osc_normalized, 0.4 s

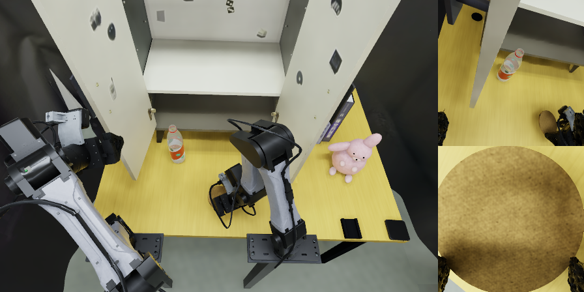R 188 -69 68, 16 36 -92, 49 -84 -25, 90. L 182 248 477, 76 -20 -62, -1 -96 30, 94. Camera -179 -22 1033, 54 -2 -84, 0 -100 2

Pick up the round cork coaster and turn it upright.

[0.024, 0.121, 0.212, 0.228, 0.113, -0.144, -0.82, 0.015, -0.246, -0.092, -0.194, -0.153, -0.174, -1.00]
